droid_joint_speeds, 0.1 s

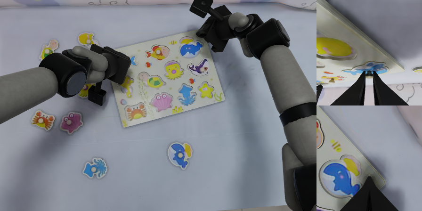R joints -33 29 -28 -60 -3 19 -56, 579 -227 19, 26 44 -86, 87 -50 1, 0. L joints -66 9 -103 -59 -76 -12 -12, 509 6 22, 45 -26 -86, 47 88 -2, 11. Camera 292 -55 620, 14 -6 -99, -5 -100 6

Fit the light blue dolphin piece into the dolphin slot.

[0.02, 0.03, 0.08, 0.02, 0.02, -0.17, -0.03, 1.00, 0.03, 0.00, 0.00, 0.04, -0.03, -0.01, 0.02, 0.94]
